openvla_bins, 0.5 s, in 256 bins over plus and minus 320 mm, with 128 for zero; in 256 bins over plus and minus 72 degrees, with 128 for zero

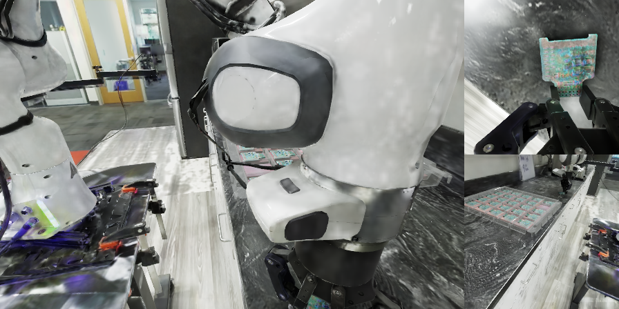R 98 209 269, -2 93 37, 83 22 -50, 30. Camera 324, -3 -89 -45

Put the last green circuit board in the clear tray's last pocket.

127 107 126 127 119 123 0
